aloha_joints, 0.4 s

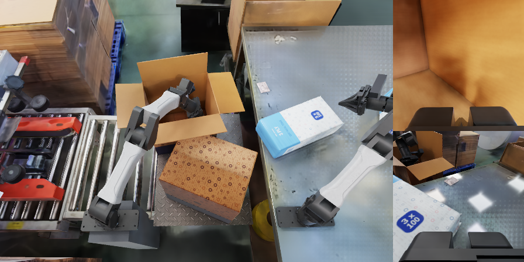R joints -44 141 128 -86 -64 -107, 426 -570 422, 57 70 -43, 80 -59 11, 0. L joints -26 164 136 -38 35 -45, 454 -13 251, 4 -66 -75, 17 -74 65, 0. Camera -122 46 1212, 48 -1 -88, -2 -100 0
[-0.461, 2.868, 2.373, -0.661, 0.610, -0.782, 0.00, -0.761, 2.458, 2.228, -1.499, -1.119, -1.862, 0.00]

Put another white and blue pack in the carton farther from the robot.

[-0.501, 2.798, 2.229, -0.604, 0.610, -0.768, 0.00, -0.761, 2.458, 2.228, -1.499, -1.119, -1.862, 0.00]
